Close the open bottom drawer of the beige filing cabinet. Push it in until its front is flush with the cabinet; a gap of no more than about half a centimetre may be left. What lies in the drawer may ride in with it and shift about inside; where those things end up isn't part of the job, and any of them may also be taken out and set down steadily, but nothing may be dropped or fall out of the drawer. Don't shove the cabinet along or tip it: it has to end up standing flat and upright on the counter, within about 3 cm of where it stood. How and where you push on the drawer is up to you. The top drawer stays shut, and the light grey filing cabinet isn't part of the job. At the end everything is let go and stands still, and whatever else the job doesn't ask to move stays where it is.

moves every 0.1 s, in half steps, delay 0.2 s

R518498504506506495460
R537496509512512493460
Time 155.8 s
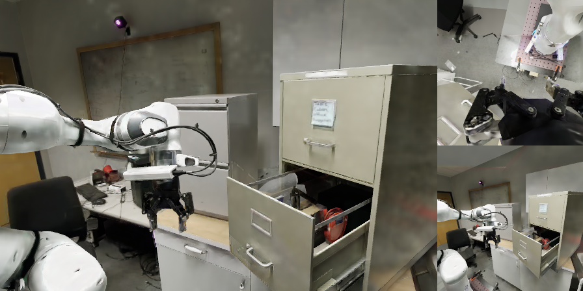C513 R463595396501595468406512533087e387522326

R567492513520520487460
R588488515524526486460
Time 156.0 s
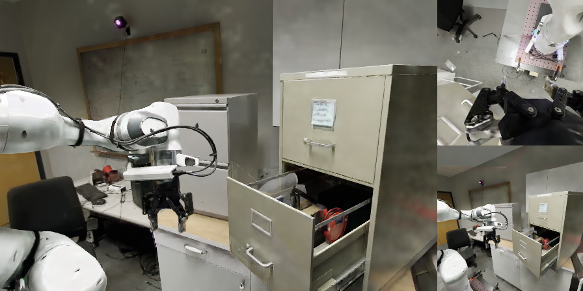C513 R463595397501595469407512534078e387522326

R580486511520522487460
R587482510517522486460
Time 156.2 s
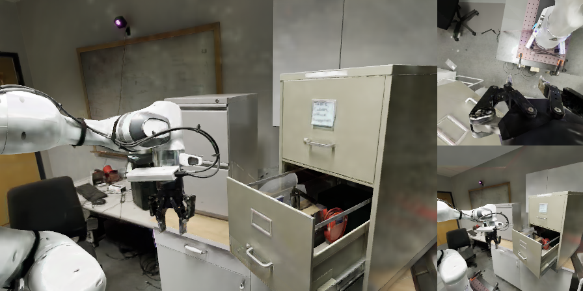C513 R467595398502597475409512539058e386522326

R596482511516522485460
R597482513516522485468
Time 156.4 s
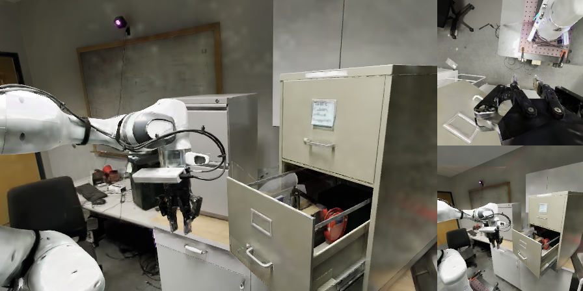C513 R472595399504598481411512545037e386522327

R603482511516522485478
R607482512517524486489
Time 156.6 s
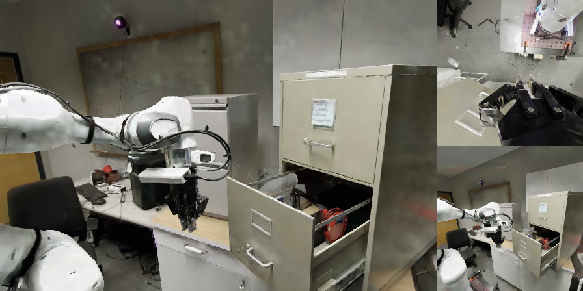C513 R478593400506599486414513550016e387521328

R604482512516522488500
R607484512516522488500
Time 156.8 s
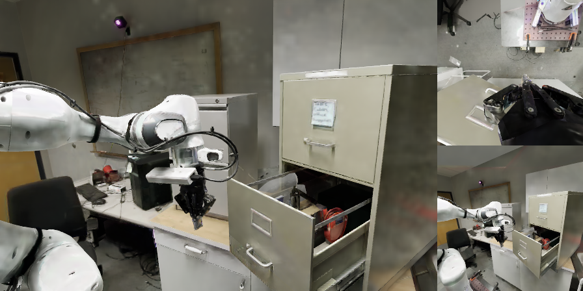C513 R485593401509599490417513555000e388520330

R609484516516524485500
R602484516514522486500
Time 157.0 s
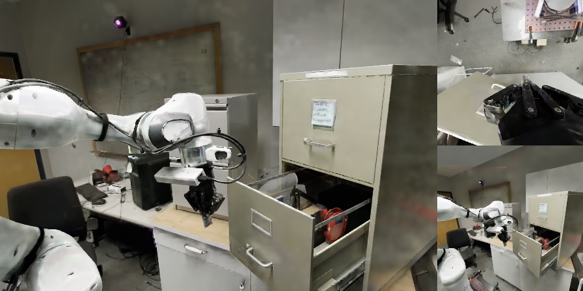C513 R491591402511599495421512560000e390518331

R603486521519524485500
R604486525522528485500
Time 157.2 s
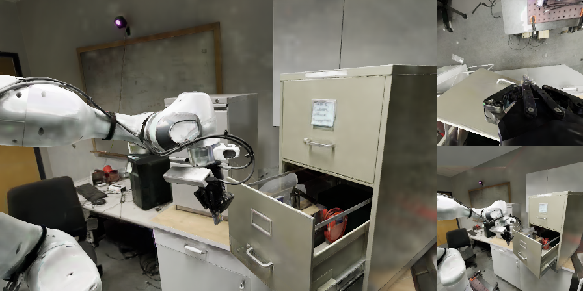C513 R498591403514599499425512565000e392517333

R583488521518522488500
R575490524521524488500
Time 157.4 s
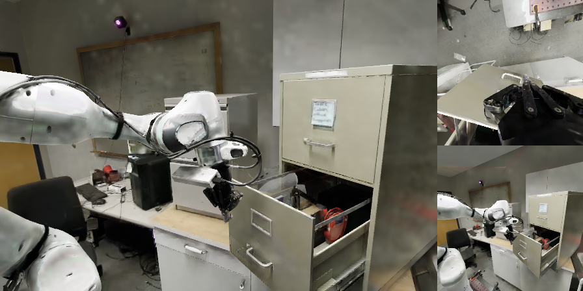C513 R505590404518598503429511569000e394516335

R575490530524526486500
R570492531528530483500
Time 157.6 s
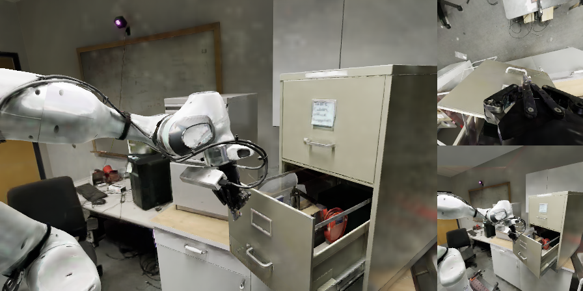C513 R511589406522597506433510574000e396515337

R564494529530532484500
R551498526527528486500
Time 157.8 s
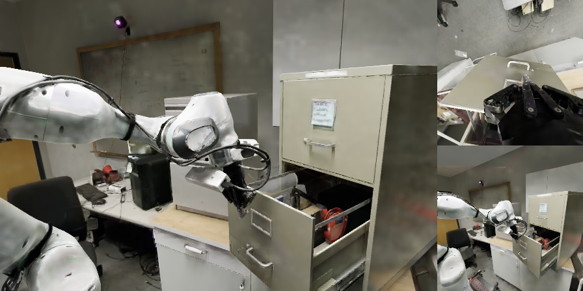C513 R516589408526596511438508578000e397514338

R540502522524526489500
R533502520517518492500
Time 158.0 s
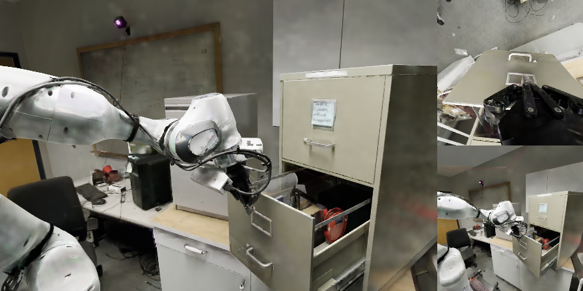C513 R521588410531594515444505583000e398513340

R532502518511510494500
R533502520506506498500
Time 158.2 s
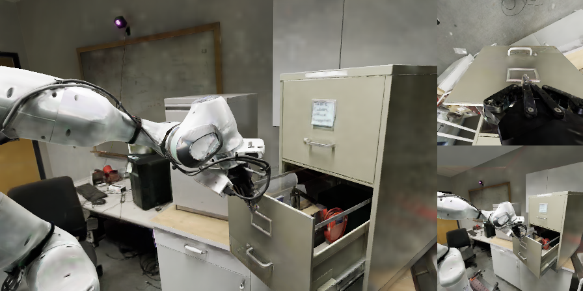C513 R524588412535592518449502586000e399513340

R536502520
R547498527503504498500
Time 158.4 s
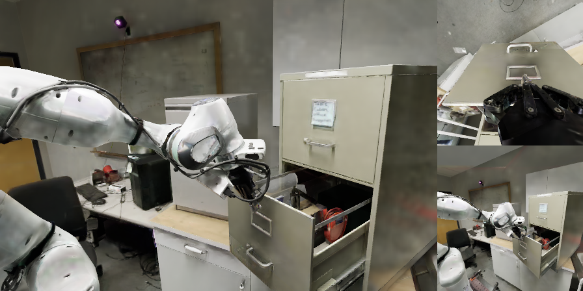C513 R525588413536591519451501587000e400513341

R557496534505502493500
R578494548507502489500
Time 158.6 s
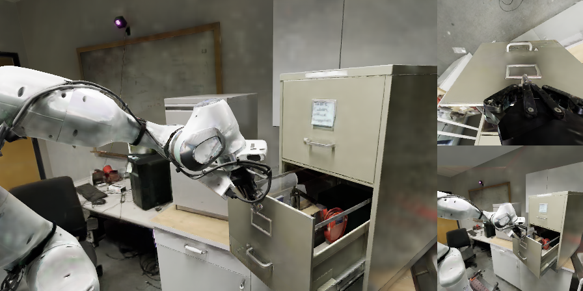C513 R526589414536591520452500588000e401512342

R598492560507502487500
R616492572509500485500
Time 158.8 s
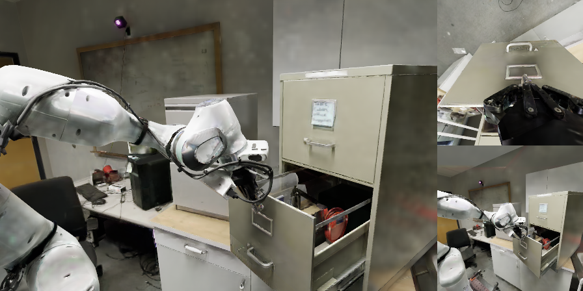C513 R527589415536591520452500588000e402512343

R627492580509500483500
R621492575508500484500
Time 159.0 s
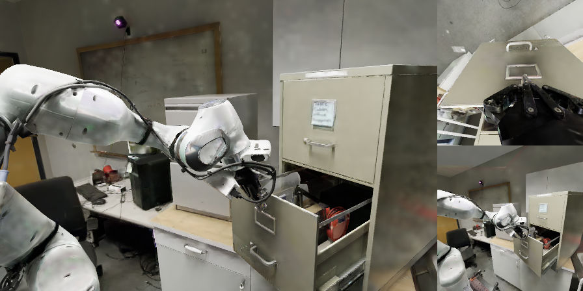C513 R531589417538590521453500588000e404511346

R622492577506498482500
R622492577506498482500
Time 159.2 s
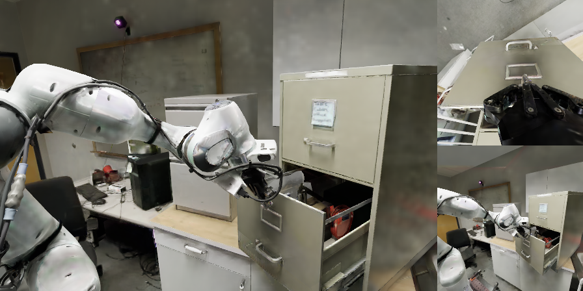C513 R536589421540589522453499588000e409510349

R613490571506498482500
R616490572506498482500
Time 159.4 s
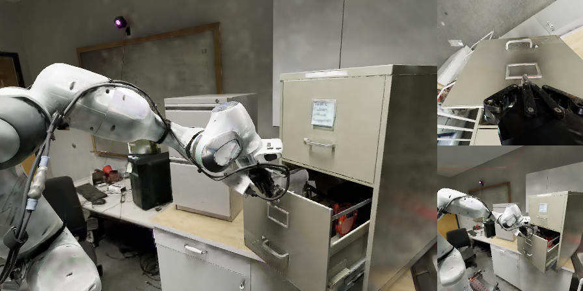C513 R542589424542588523453499588000e414510354

R618490575506498482500
R611490570506498482500
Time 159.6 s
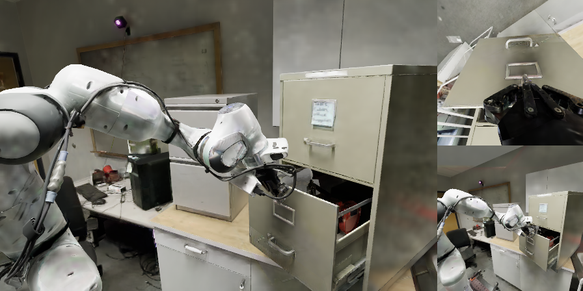C513 R548589428544586525453499588000e418510358

R616490572506498482500
R619488577505498481500
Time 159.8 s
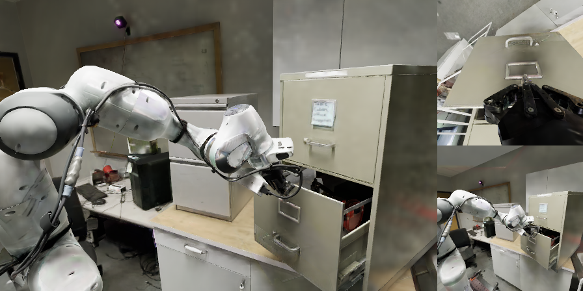C513 R553589431546585526453498588000e422510362

R601488563505498483500
R601488563504498482500
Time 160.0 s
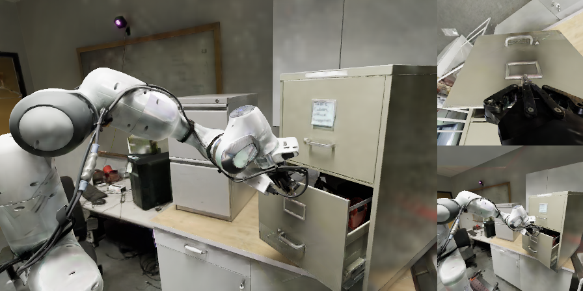C513 R558589435548583528453498588000e425510366

R601488563504498482500
R598488563504500482500
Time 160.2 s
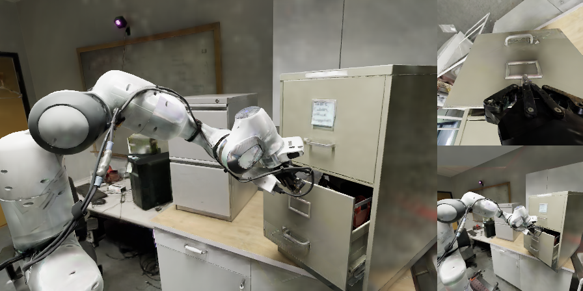C513 R563589438550582528453498588000e429511370

R597488561504500482500
R590488559504500482500
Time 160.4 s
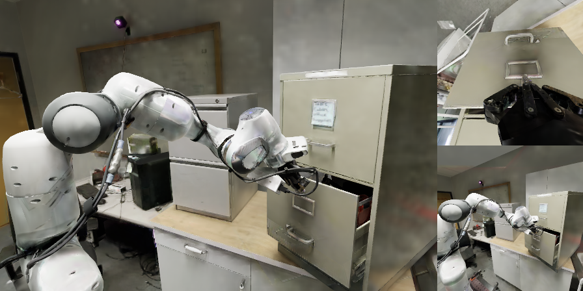C513 R567589441551581529453498588000e432512373

R585488555505498483500
R577488549503498485500
